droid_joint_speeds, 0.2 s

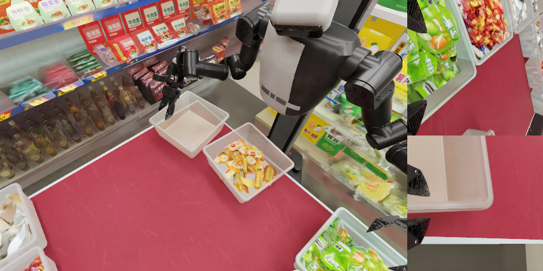R joints 7 -12 -30 -119 24 65 68, 388 -424 79, 61 23 -76, 16 -97 -17, 30. L joints 22 22 66 -110 -4 28 -94, 266 545 213, 70 -42 -58, -50 -86 1, 92. Camera 733 300 928, -40 -46 -79, -76 65 0

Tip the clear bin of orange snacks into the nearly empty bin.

[0.00, 0.00, -0.01, 0.01, -0.01, -0.01, 0.01, 0.50, 0.00, 0.00, 0.00, 0.00, 0.00, 0.00, 0.00, 0.00]
